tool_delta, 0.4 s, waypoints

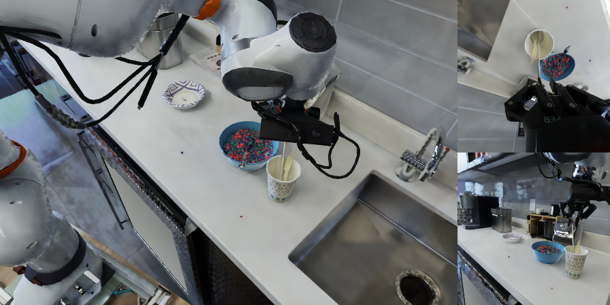R 133 531 567, 5 91 41, -99 -1 14, 28. Camera 741, 0 74 67, 100 0 0

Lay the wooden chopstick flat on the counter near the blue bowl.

R502491544499500497499
